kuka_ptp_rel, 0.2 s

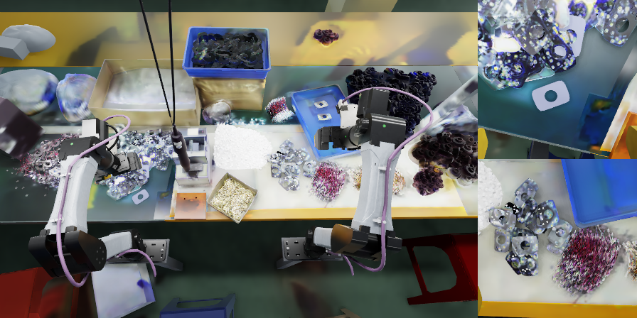R joints -12 78 97 -84 -7 -12, 275 -348 299, 44 3 -90, 3 -100 -2, 93. L joints 8 72 69 -74 0 -10, 237 342 180, 22 3 -98, 30 -95 4, 82. Camera -123 -38 952, 46 -1 -89, -1 -100 1

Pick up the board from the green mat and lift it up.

L: PTP_REL {A1 -0.19, A2 0.82, A3 -5.22, A4 2.77, A5 -0.09, A6 -4.26}
L: GRIP(81.4)
